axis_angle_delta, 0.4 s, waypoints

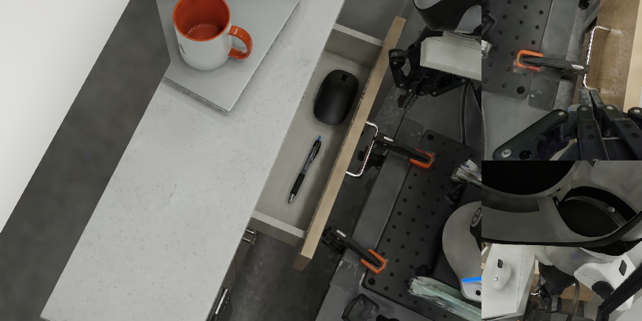R 217 -149 160, 6 42 -91, 95 25 18, 2. Camera 294 311 1058, 13 -27 -95, -90 -43 0

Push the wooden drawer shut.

position: -0.7 -1.2 -5.9; rotation: 0.30 -0.91 -0.30 7.4
